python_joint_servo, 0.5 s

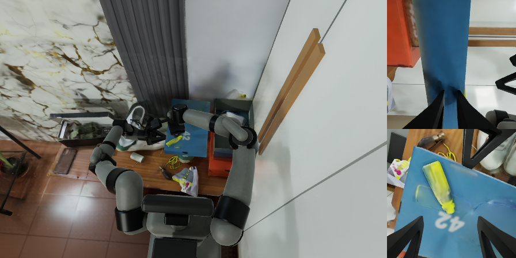R joints -93 11 -85 -84 28 37 -62, 427 81 358, -4 7 -100, 93 36 -1, 59. L joints -35 37 -35 -60 56 69 -89, 433 144 266, -2 -100 0, 1 0 100, 13. Camera -117 -41 1346, 49 3 -87, 8 -100 1
right.servo_j([-1.625, 0.196, -1.491, -1.473, 0.487, 0.652, -1.073])
right.gripper.move(0.059)
left.servo_j([-0.616, 0.649, -0.610, -1.047, 0.981, 1.203, -1.561])
left.gripper.move(0.013)

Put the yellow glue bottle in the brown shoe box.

right.servo_j([-1.633, 0.201, -1.495, -1.524, 0.479, 0.635, -1.063])
right.gripper.move(0.060)
left.gripper.move(0.000)
